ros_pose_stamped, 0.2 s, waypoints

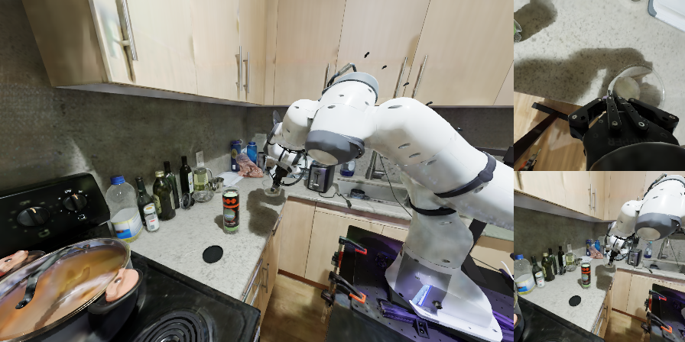R 609 -239 99, 37 1 -93, 43 -89 15, 5. Camera 214 563 523, 50 -80 -33, -84 -54 2
pose: {position: {x: 0.6086, y: -0.2386, z: 0.0994}, orientation: {x: 0.955, y: 0.230, z: 0.183, w: 0.036}}
gripper: {position: 0.0053}

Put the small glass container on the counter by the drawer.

pose: {position: {x: 0.5971, y: -0.2016, z: 0.1076}, orientation: {x: 0.939, y: 0.280, z: 0.194, w: 0.037}}
gripper: {position: 0.0004}
